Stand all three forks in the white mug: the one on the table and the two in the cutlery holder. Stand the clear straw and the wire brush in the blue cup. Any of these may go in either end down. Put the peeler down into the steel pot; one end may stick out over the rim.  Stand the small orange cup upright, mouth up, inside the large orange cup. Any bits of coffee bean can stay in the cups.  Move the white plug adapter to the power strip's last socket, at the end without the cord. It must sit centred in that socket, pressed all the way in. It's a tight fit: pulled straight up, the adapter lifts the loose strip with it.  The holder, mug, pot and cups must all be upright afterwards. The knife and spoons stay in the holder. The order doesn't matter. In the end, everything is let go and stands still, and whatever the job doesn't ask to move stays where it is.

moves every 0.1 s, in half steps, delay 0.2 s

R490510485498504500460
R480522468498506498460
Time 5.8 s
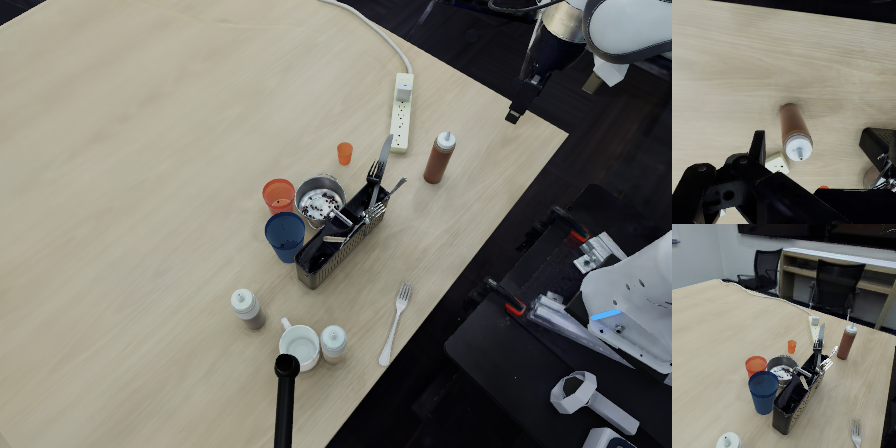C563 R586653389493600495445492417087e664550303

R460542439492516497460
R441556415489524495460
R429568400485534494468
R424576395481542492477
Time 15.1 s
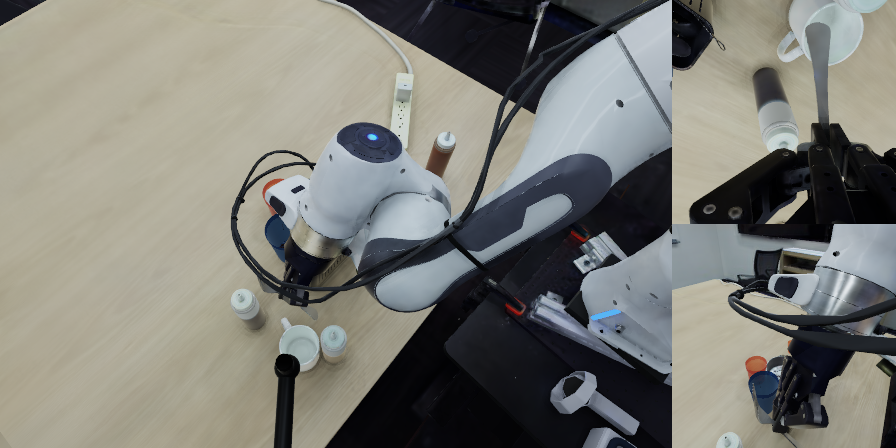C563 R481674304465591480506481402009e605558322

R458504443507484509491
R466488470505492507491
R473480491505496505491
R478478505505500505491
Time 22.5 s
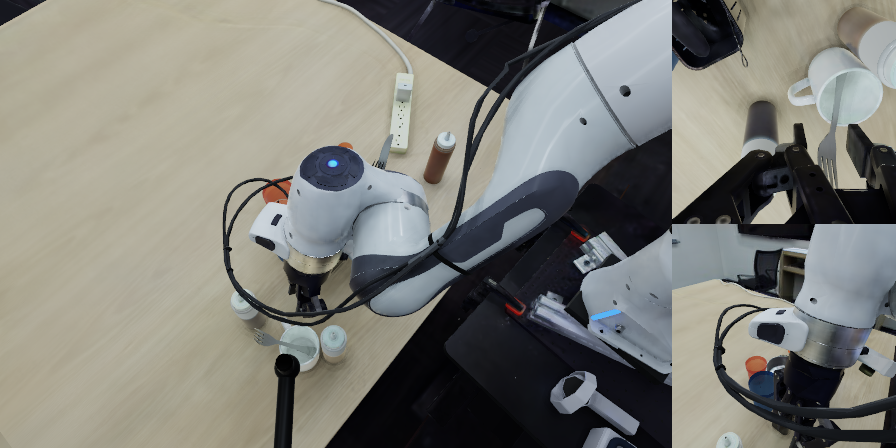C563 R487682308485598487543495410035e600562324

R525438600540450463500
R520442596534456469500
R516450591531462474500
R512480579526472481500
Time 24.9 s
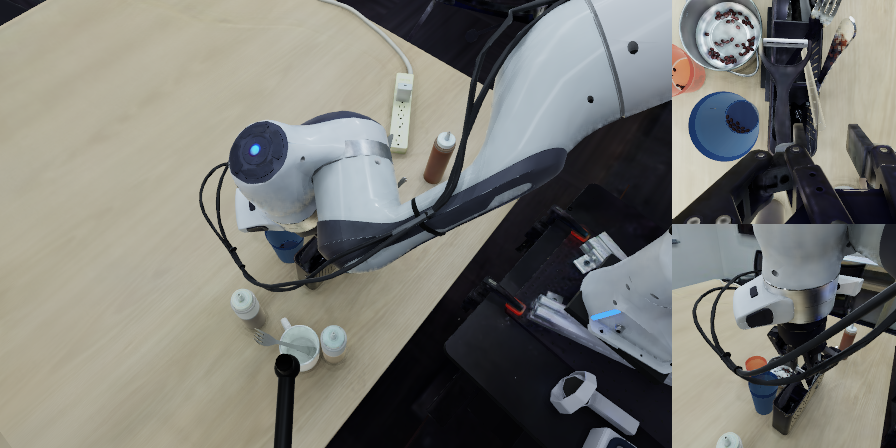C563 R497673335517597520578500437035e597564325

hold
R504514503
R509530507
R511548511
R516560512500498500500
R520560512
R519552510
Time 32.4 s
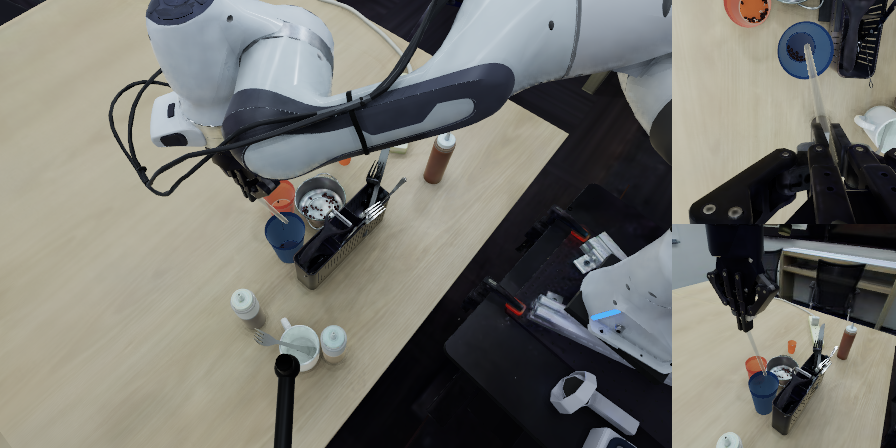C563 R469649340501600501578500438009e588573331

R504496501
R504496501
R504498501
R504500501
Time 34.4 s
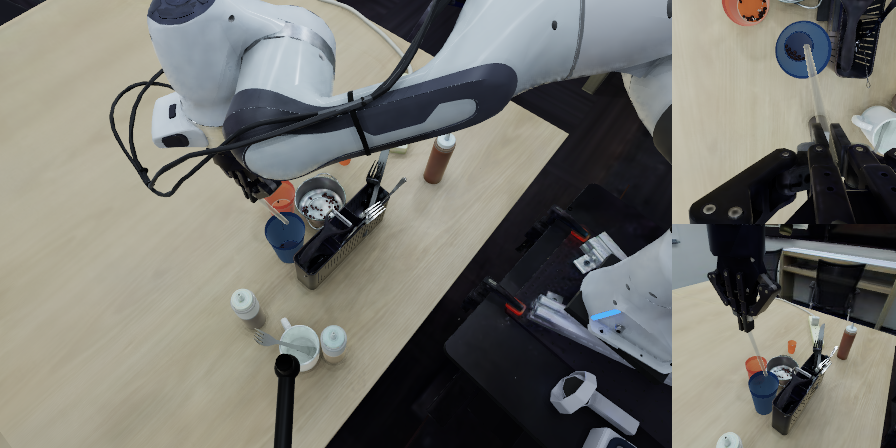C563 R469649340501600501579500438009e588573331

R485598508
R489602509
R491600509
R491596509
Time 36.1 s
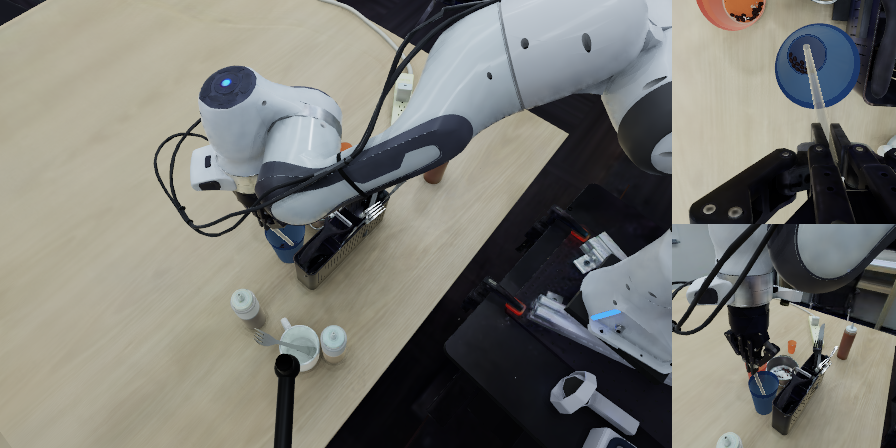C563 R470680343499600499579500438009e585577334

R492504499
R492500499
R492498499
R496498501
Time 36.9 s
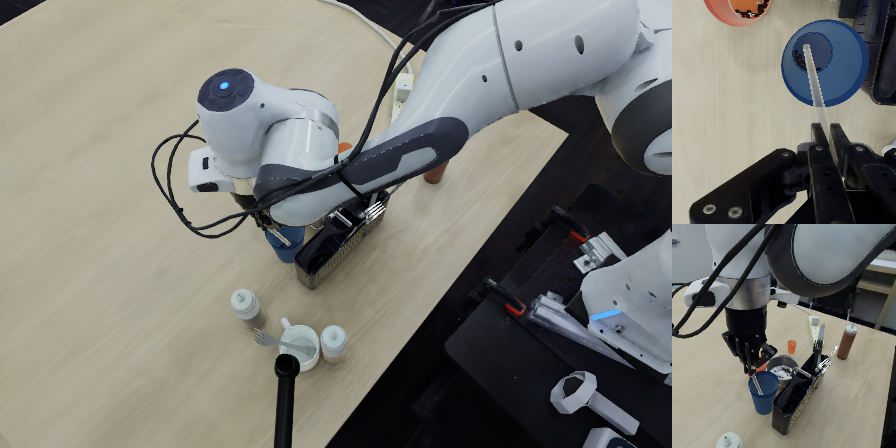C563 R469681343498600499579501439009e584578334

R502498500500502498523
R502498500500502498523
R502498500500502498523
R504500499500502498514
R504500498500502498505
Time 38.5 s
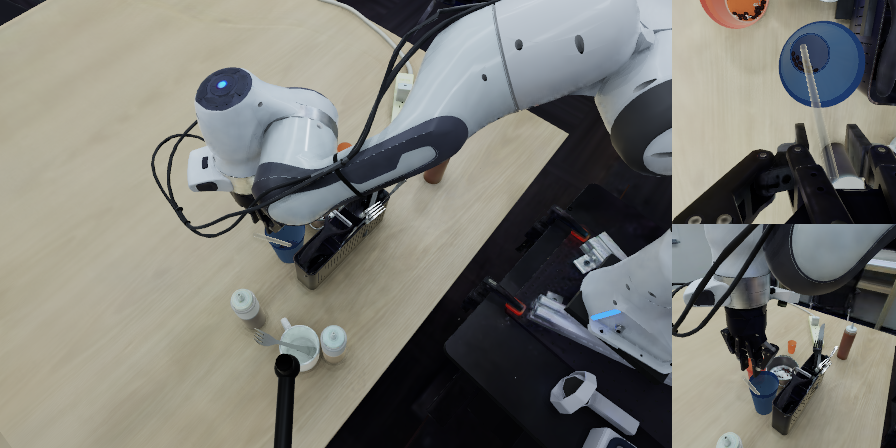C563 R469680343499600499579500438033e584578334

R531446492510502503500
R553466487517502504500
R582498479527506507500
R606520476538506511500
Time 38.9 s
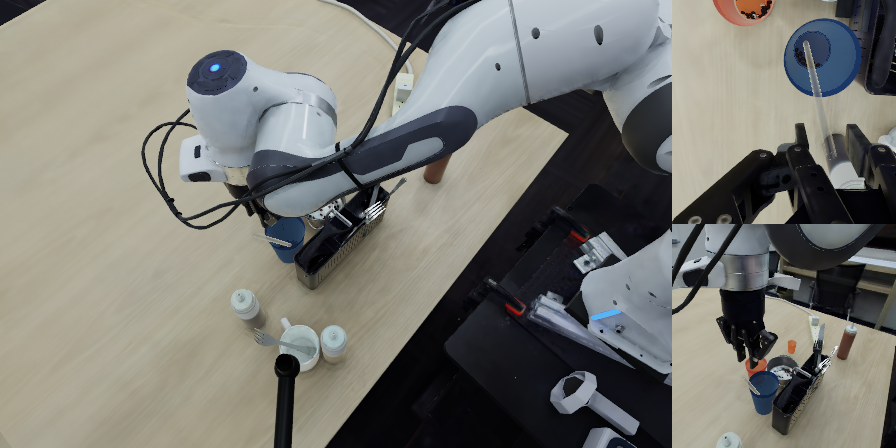C563 R468673342498600501578502438033e586576333

R624532476544508515500
R638534476548510516500
R635530481544508515500
R627524484536506516500
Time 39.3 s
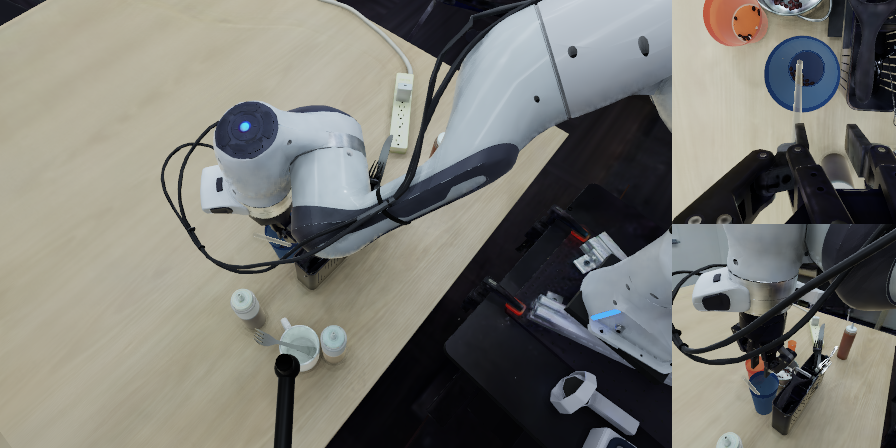C563 R477677338495598519575516436033e591569327

R601530499526504513500
R576540514520504512500
R549542524511502509500
R532544526505500507500
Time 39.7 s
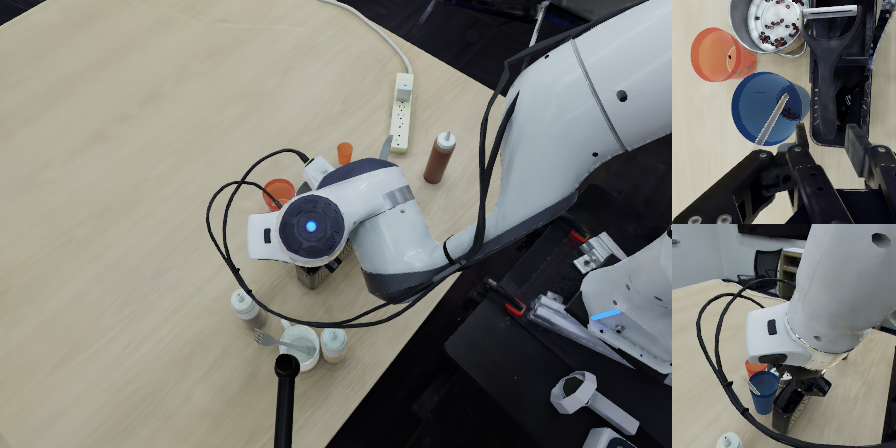C563 R491682335492592539572532438033e598563321

R520528518
R515518510
R512510502
R512506498
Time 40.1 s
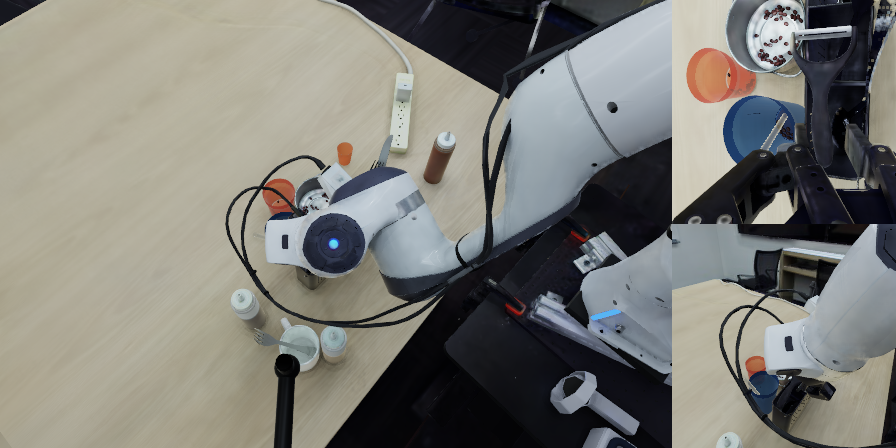C563 R494688338490590543570537439033e598563320

R512504498
R512504498
R514504500
R512500500
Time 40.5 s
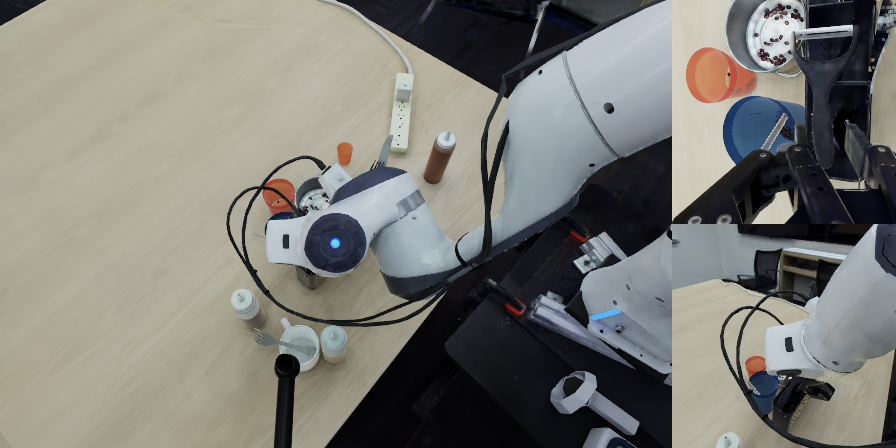C563 R494688339489590542570537439033e598563321

R510494501
R506490499
R504490499
R502494500
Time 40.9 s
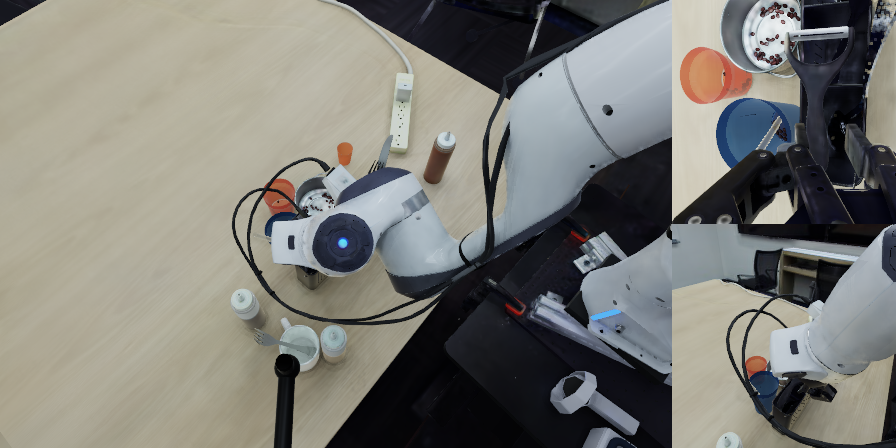C563 R495690339489590542570537439033e598562320

hold
hold
hold
hold
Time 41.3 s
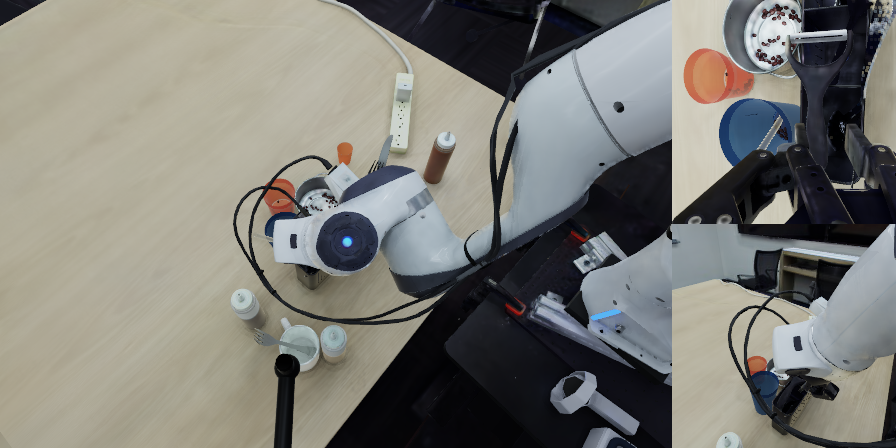C563 R496688338488590542570537439033e599562320

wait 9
R497516508
R496530517
R493544523
R489554526
R485552522
R482546520
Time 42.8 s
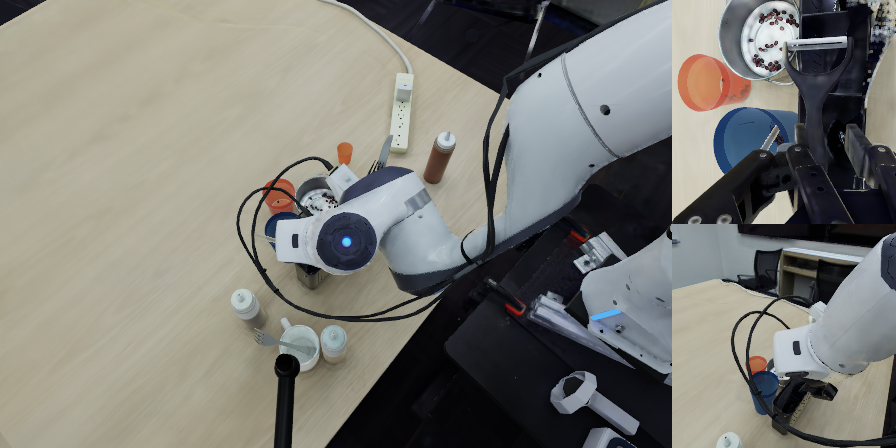C563 R497692341489590542570537439033e598563321

R480534515
R479524513
R481514508
R480506505
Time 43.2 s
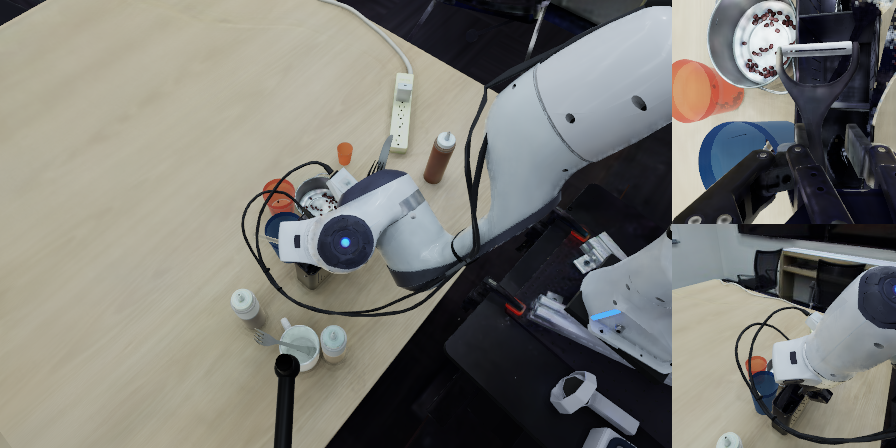C563 R497699343490590542571537439033e594566322

R482502502
R484500502
R486500502
R486500502
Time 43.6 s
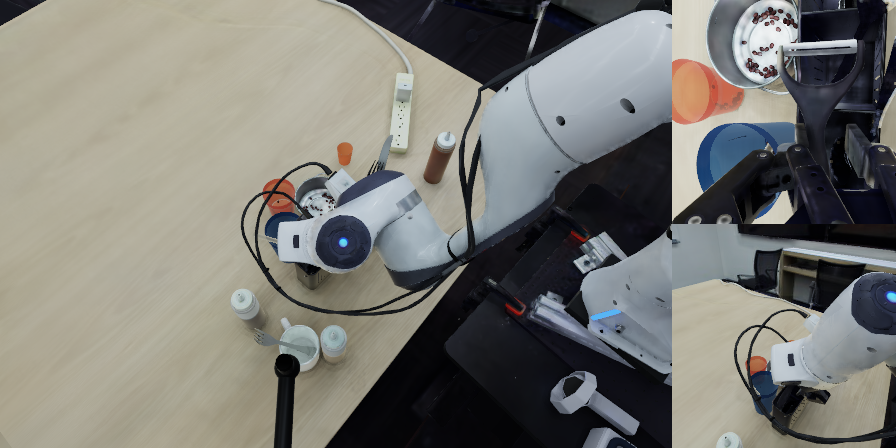C563 R496700344490590542570537439033e593567322

R488502502
R492502501
R496502501
hold
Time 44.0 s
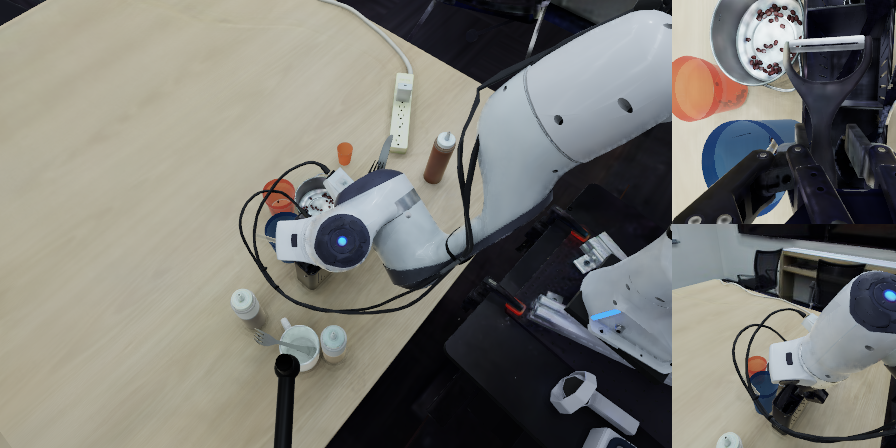C563 R495700344488590542570537439033e593567322

hold
hold
hold
R502500498500500500467
R502498498500500500467
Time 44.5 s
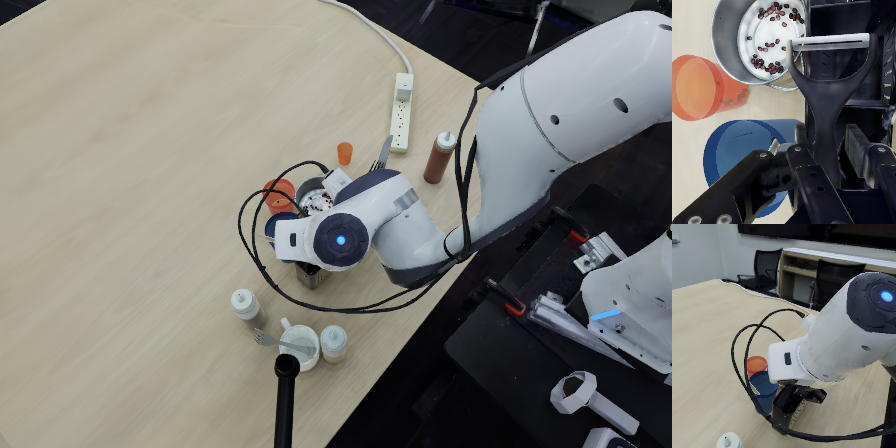C563 R494700345488590542570537439033e592567323

R502498500500500500470
R502500500500500500477
R502500500500500500477
R502500500500500500477
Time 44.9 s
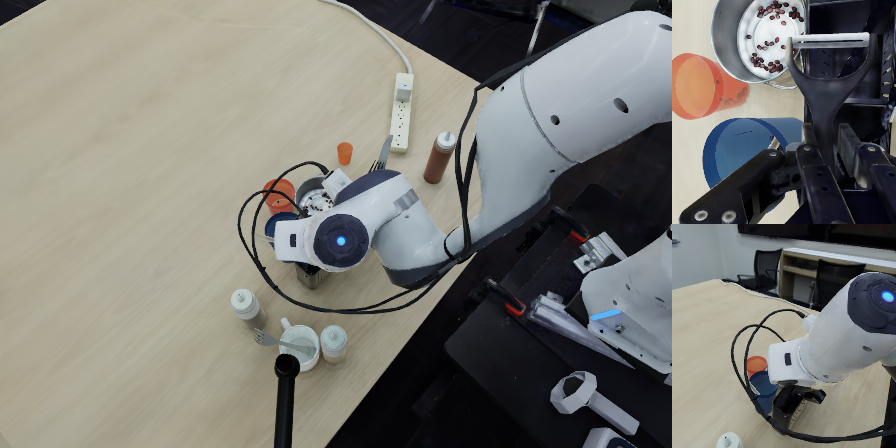C563 R494700344488590542570537439022e592567323

R502500500
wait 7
R502484500
R502470500
R502454500
R502438500
R505430505494498499490
R509428511487496496490
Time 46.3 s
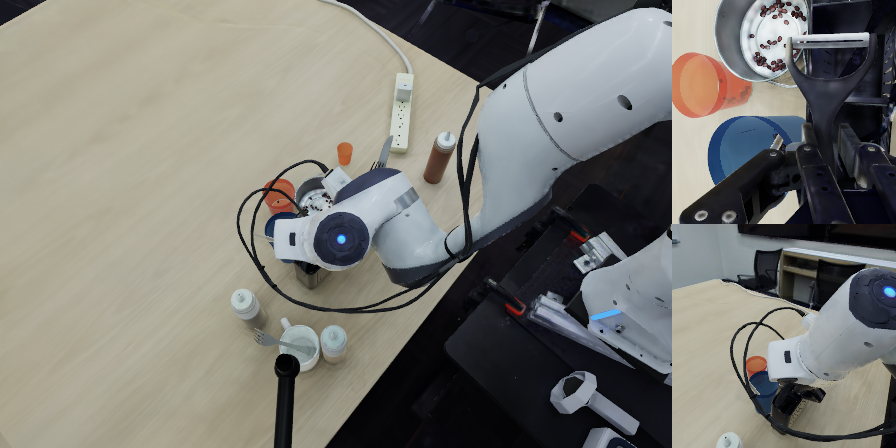C563 R493699344487590542570538439022e593566323

R510444531477490495490
R512462549467484496490
R508480565452476500490
R505494574444472501490
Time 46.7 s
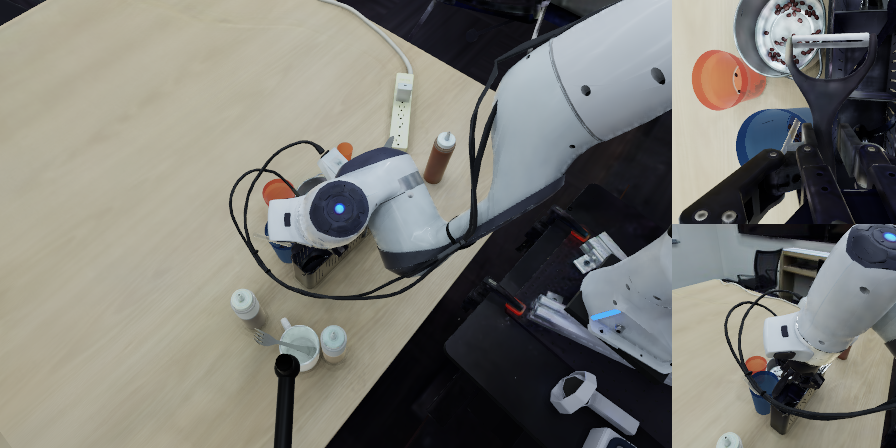C563 R492690348486593533572533438022e598563327

R503496556456476504490
R495498555450474504490
R486504548442470505490
R476508549436468506490
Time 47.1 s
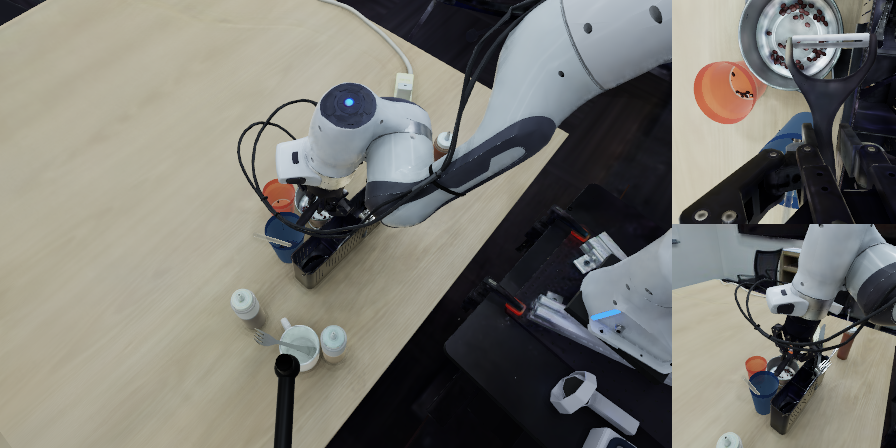C563 R493689359484598511577520439022e601563336

R470508562438470506490
R466524551446474507490
R464540531452476506490
R464552503465482507490
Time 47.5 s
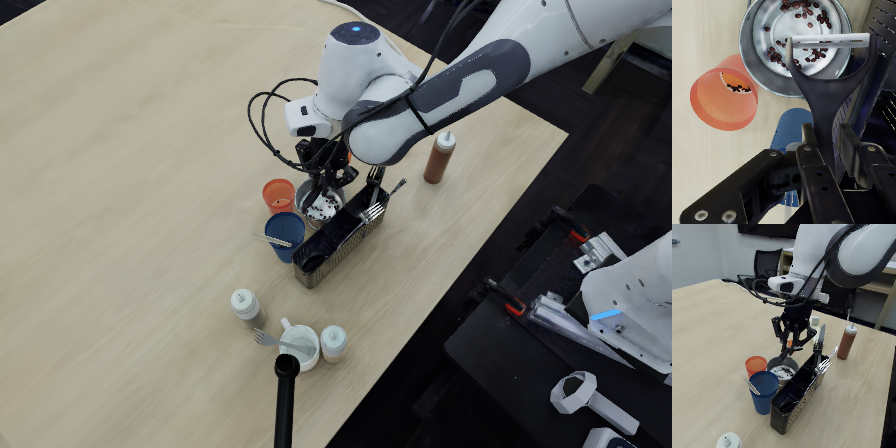C563 R494689371483596480585504447022e603568351

R466556486474488505490
R471538479482492504490
R477516479488492504490
R480498484490494503490
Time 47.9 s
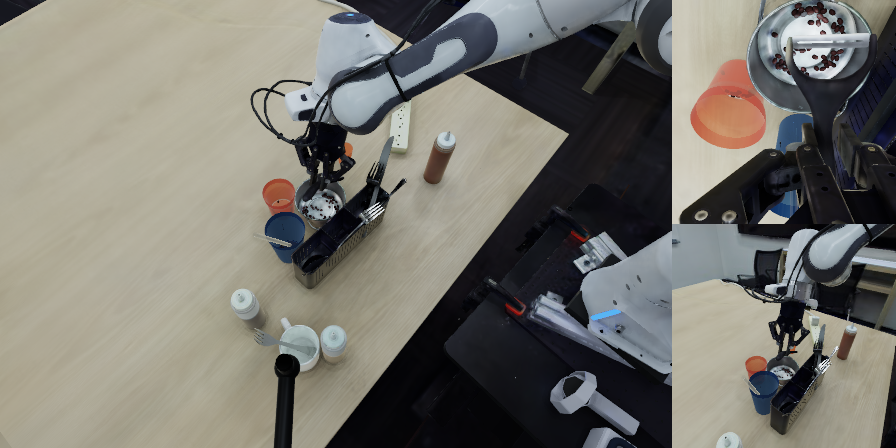C563 R492697374483593468587499451022e600576360

R482490488492496503490
R486490488492496503490
R488492487492496503490
R491496489494496501490
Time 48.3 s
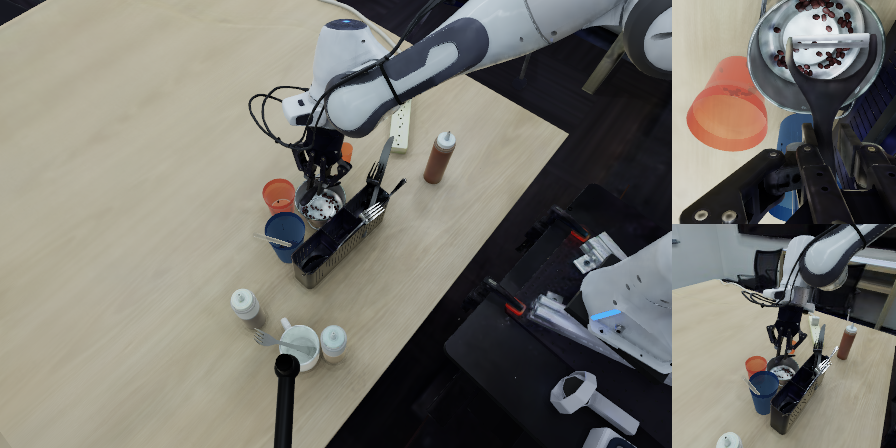C563 R491699373483592466588499452022e599578361

R493500493
R496502497
R498504500
R500504502
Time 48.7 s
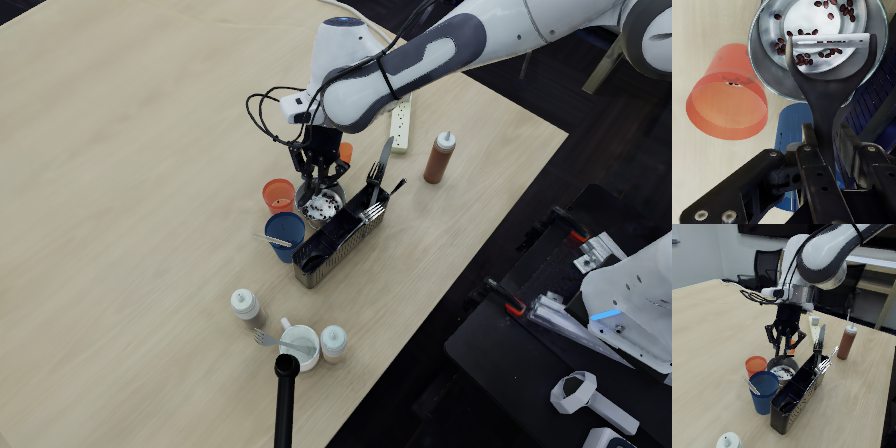C563 R490698371482591463589498454022e599579361

R502502504
R504500503
R504500503
hold
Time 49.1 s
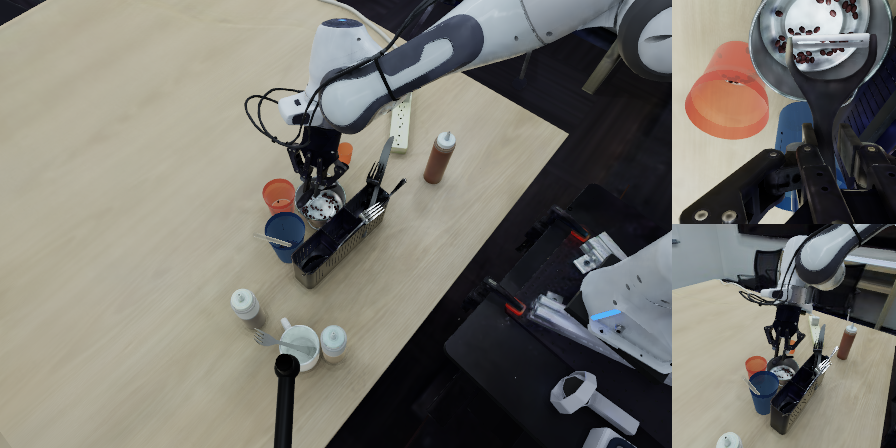C563 R489698371483591463589498454022e598579361

hold
hold
hold
hold
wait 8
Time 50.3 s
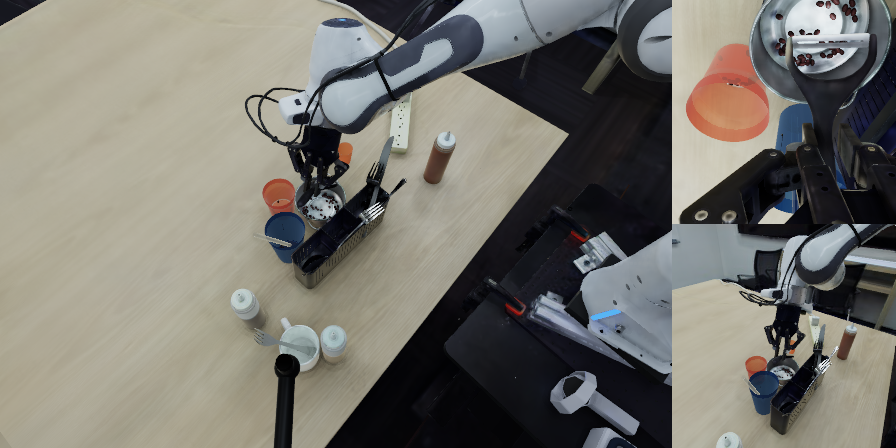C563 R489698371483591463589498454022e598579361

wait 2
R501514504
R498530512502500502490
R495552511
R493572507
R488578504
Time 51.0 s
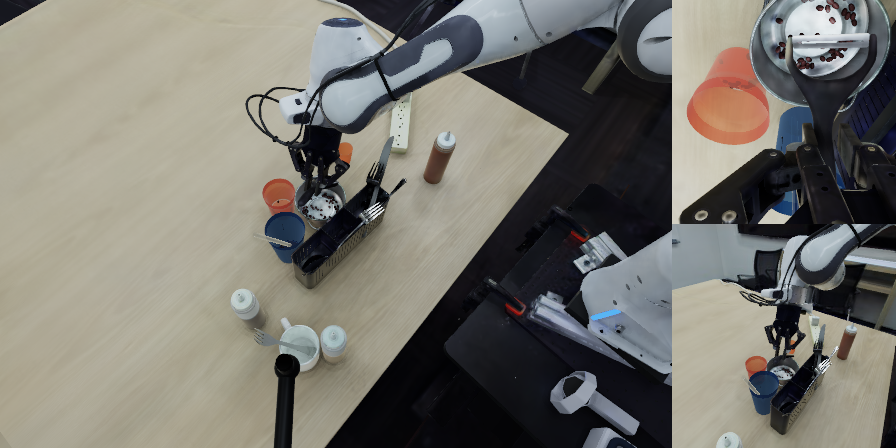C563 R490699372483592463589498454022e598580361

R488580502503500506490
R488566504503500506490
R490554503505500505490
R490536503505500505490
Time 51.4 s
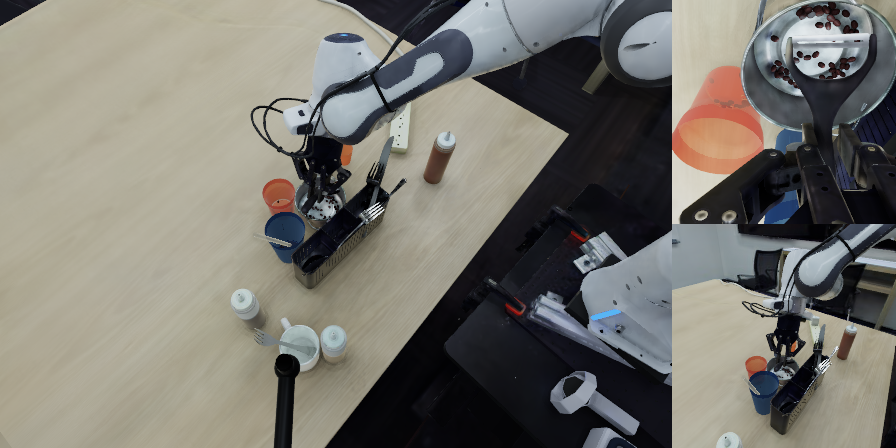C563 R491709372483591463589498454022e596583363

R490526503504500503490
R490518503
R490516503
R491516505
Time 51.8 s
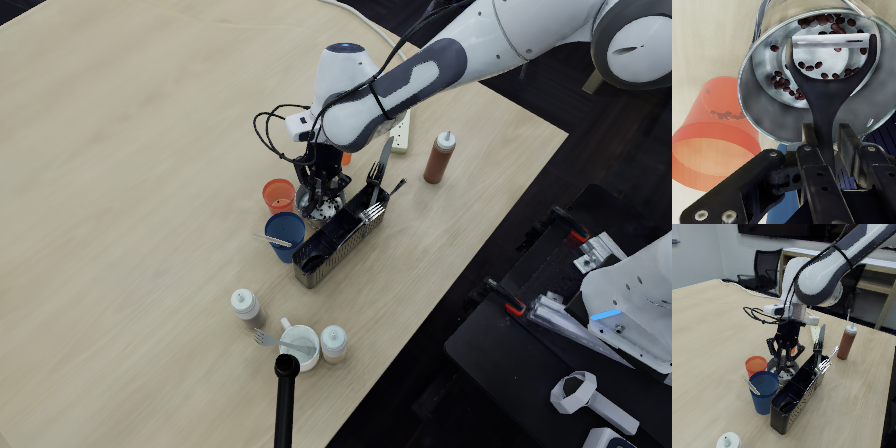C563 R491711372483591463589498454022e595585364

R491516505
R493514505
R494512501
R494506501
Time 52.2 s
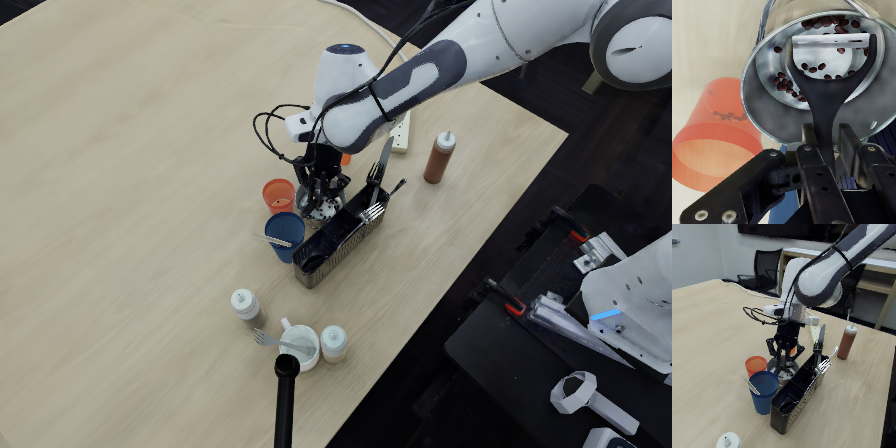C563 R491712373482592464589499454022e595585364

R494502499
R494496499
R494494499
R496496499
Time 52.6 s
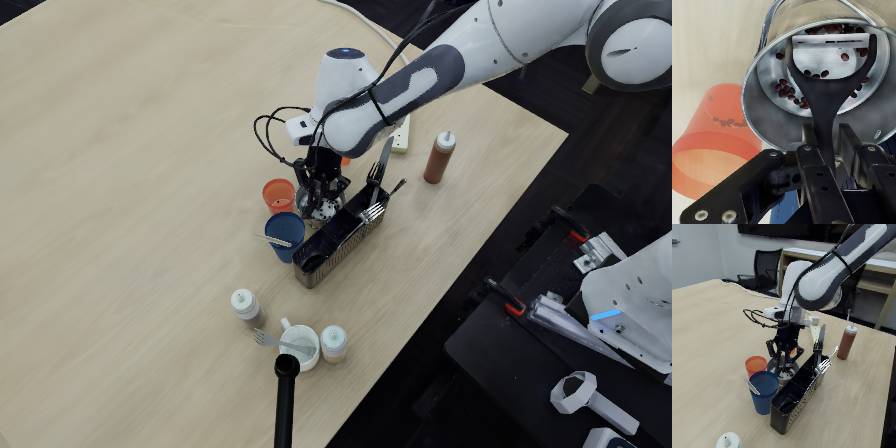C563 R490714373482592465589500455022e594586364

R496496501
hold
hold
hold
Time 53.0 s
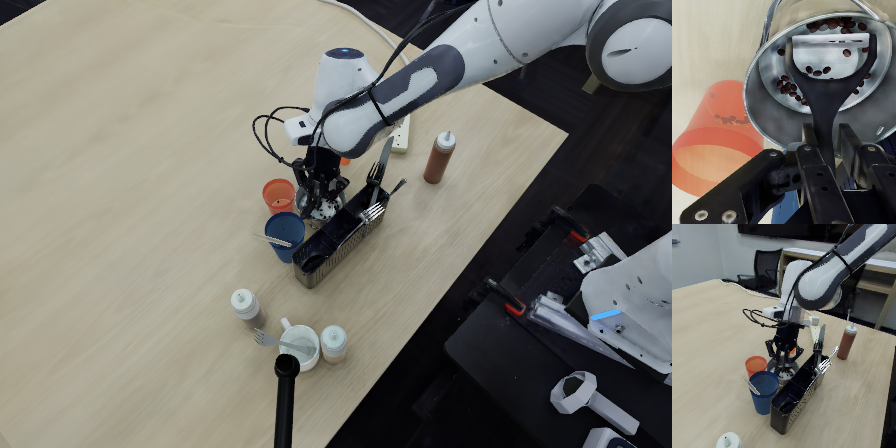C563 R490713373482592465589500454022e594586364

hold
hold
R502500500498500500514
R502500500498500500510
R502500500500500500510
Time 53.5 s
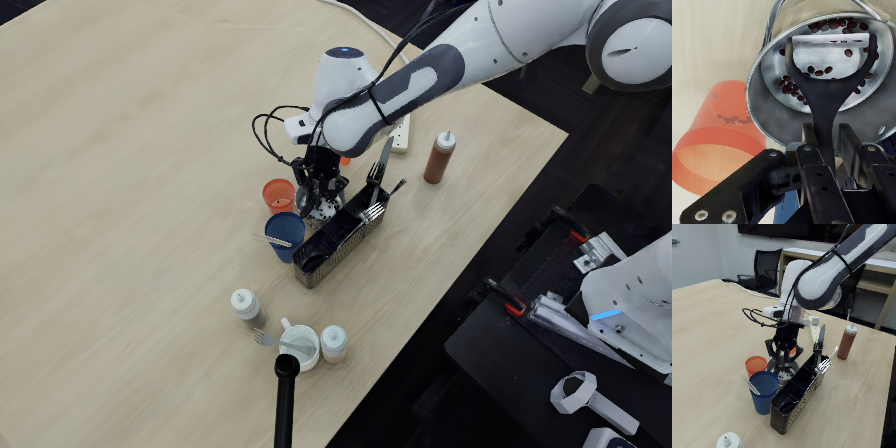C563 R490713373481592465589500454022e594586364

hold
hold
hold
hold
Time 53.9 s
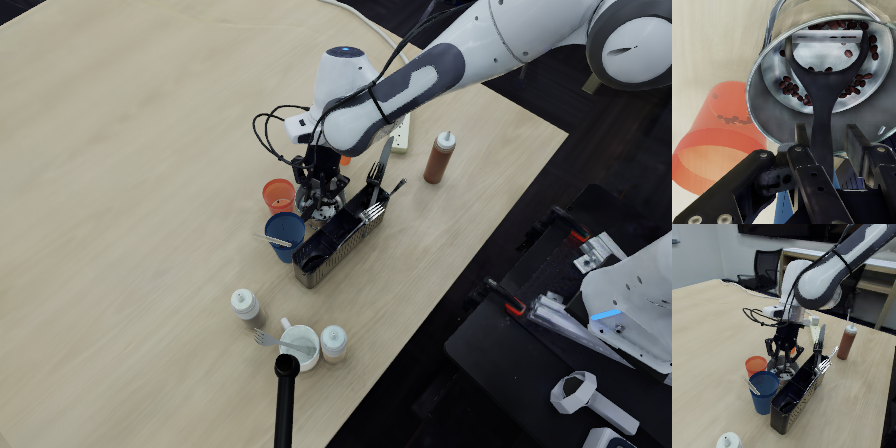C563 R490713373481592465588501453032e595586365

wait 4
R507480505
R510460513
R514438512
R517418508502502498500
R514408470507508493500
R513408430513512488500
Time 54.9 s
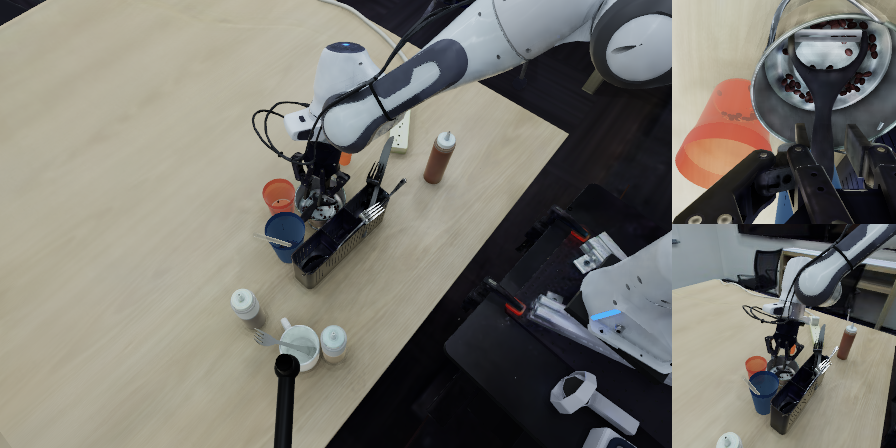C563 R489710374481592465589501454032e595585364

R512412386520518481500
R513416361527522476500
R516418357535526473500
R519418366537528473500
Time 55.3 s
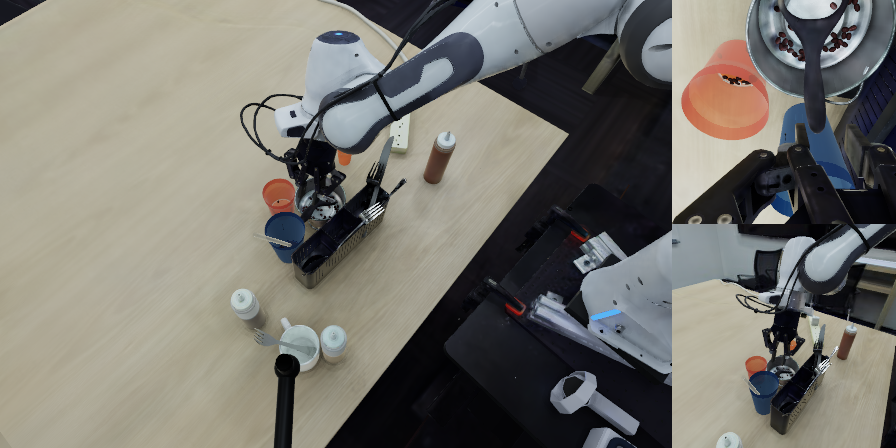C563 R487697361485595472585498447032e596576354

R521418376537530475500
R520418389535530477500
R518428405530526480500
R514438418524522485500
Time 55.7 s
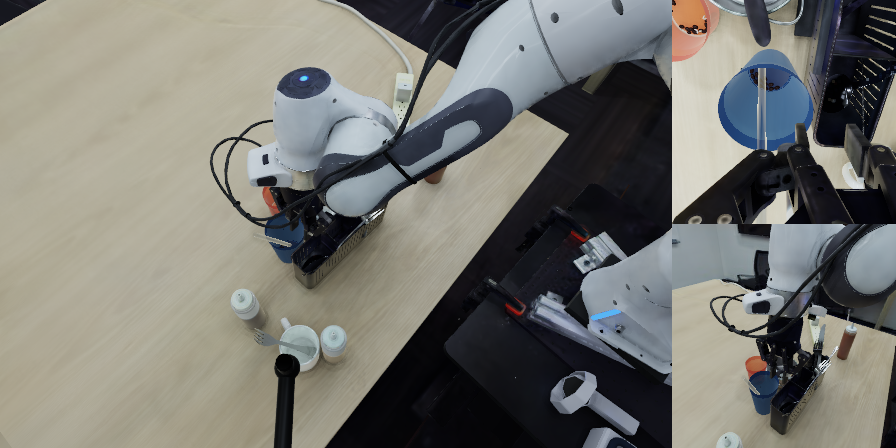C563 R486688340494599488579498438032e595569339

R507468443517516490500
R503494463511512493500
R503522490507510493500
R502538504505506495500
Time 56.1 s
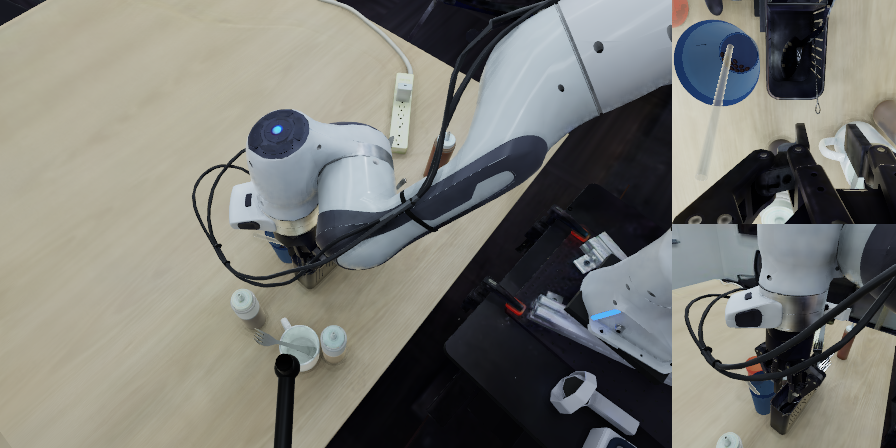C563 R487680325500600500573500431032e596565329

R499534510504504498500
R497524508
R493510507
R489502505
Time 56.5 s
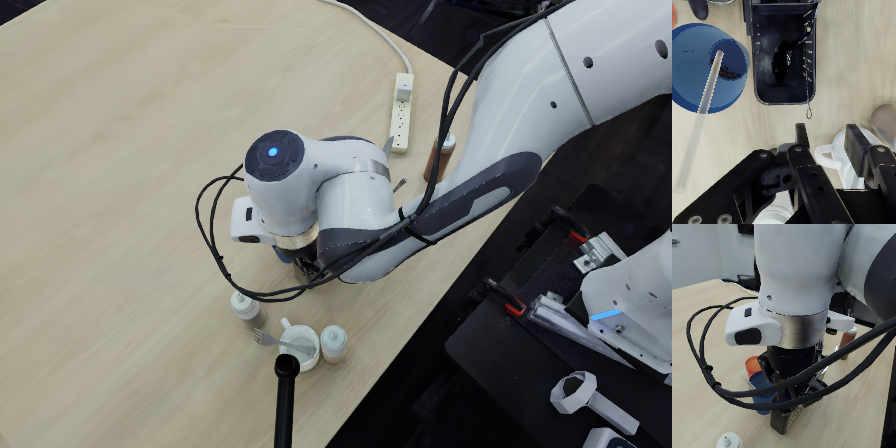C563 R489685324504600502571499430032e594567328

R488498504
R488498504
R490500503
R494500501
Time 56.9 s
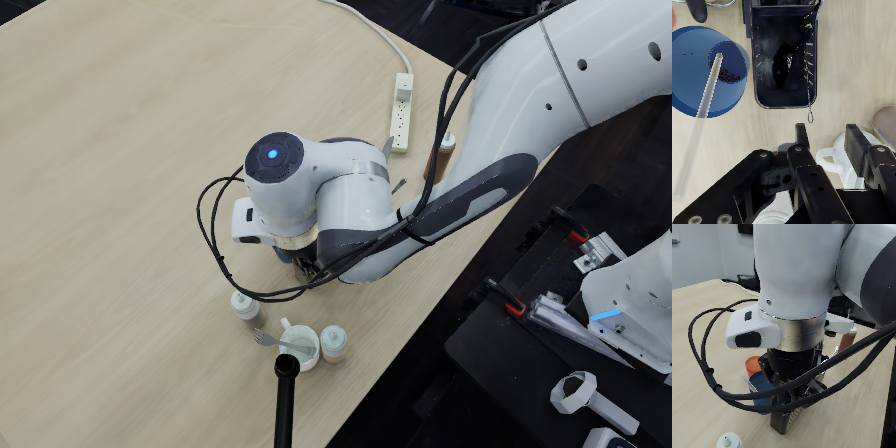C563 R488685324503600502571499430032e594567328

hold
hold
hold
hold
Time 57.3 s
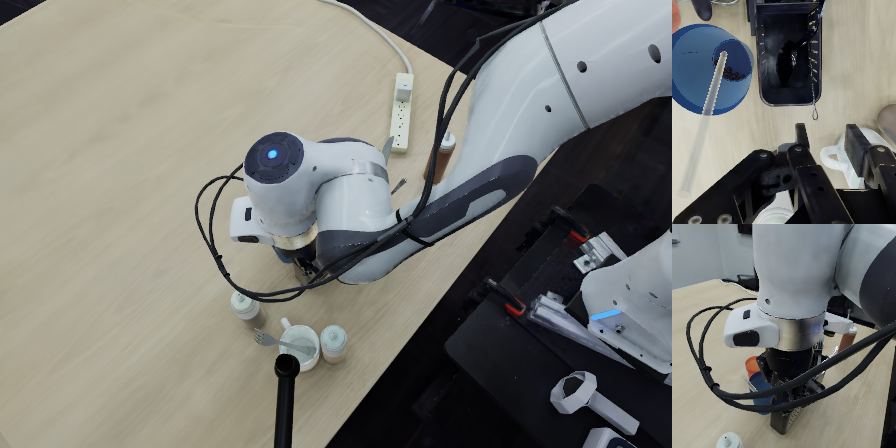C563 R488685324502600503571500429032e593567328

R500518500500498498500
R500536500500496498500
R500554500500492500500
R500564500500490500500
R502560502500490500500
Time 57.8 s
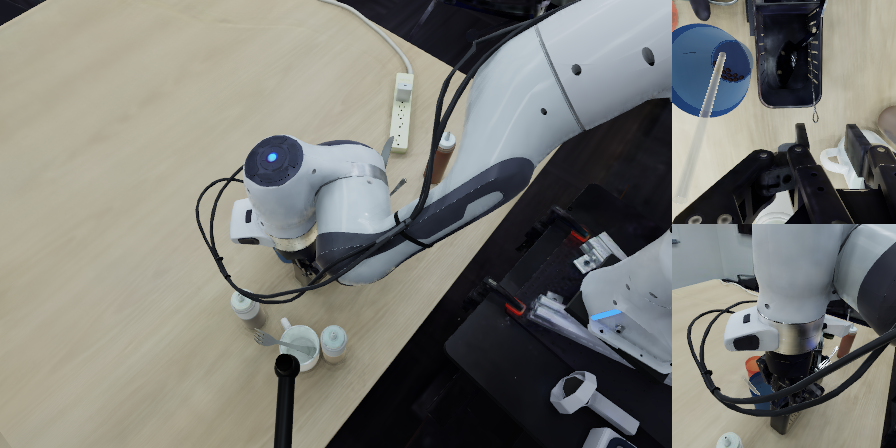C563 R488687324503600503571500430032e592568328

R504552501498488500500
R504538501498490500500
R506528501500490500500
R506516503500492500500
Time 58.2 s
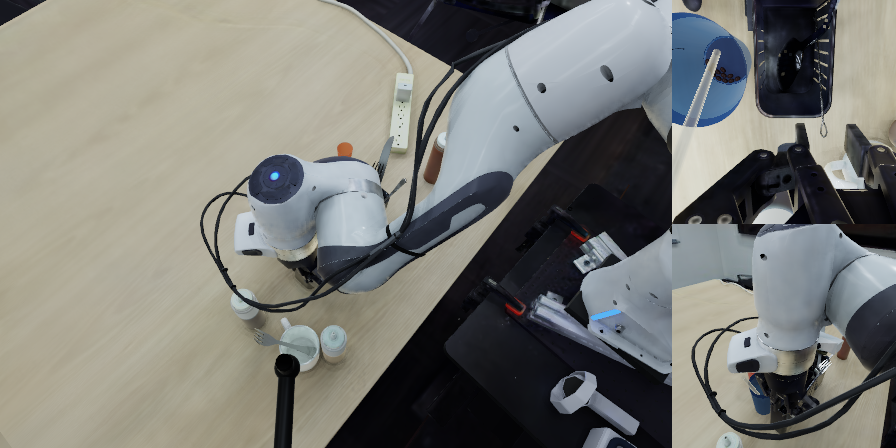C563 R487696324502600503573500432032e589571329

R506506501500494500500
R506500501
R506498501
R506498501
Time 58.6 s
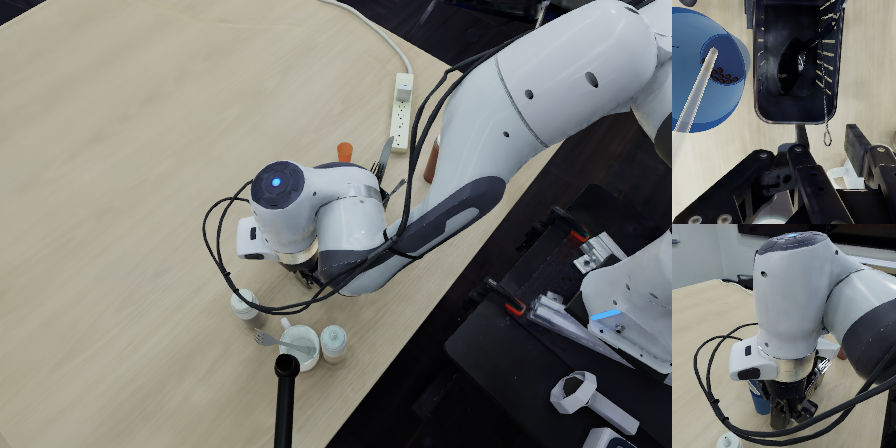C563 R487699324502600503574500433032e587573329

R506498501
R506498501
R506498501
R506498501
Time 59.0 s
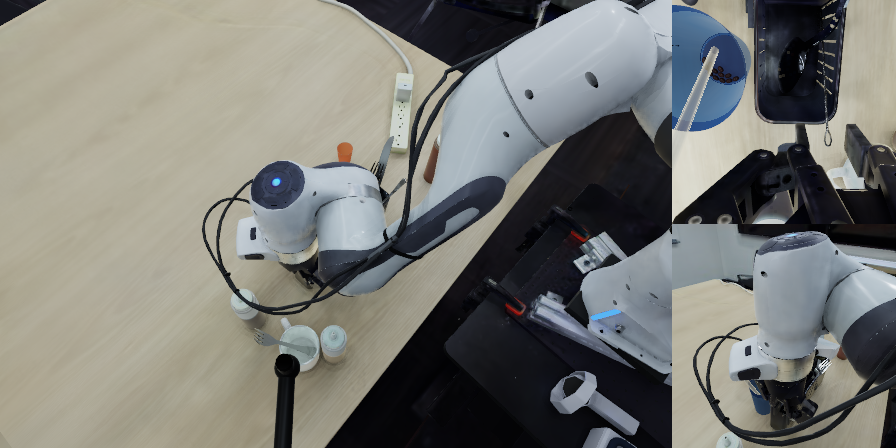C563 R487699324502600503575500434032e587573329

R506498499
R506498499
R506498499
R506496499
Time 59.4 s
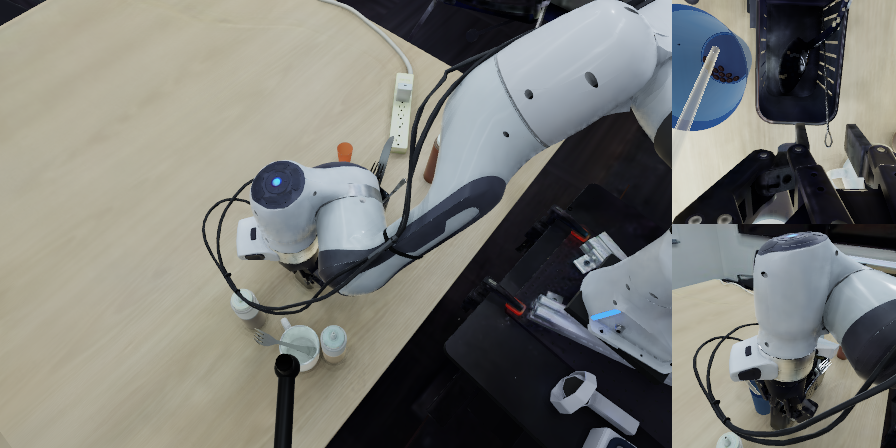C563 R487700325502600503576500434032e587573329

R504496499
R504494499
R502496500
hold
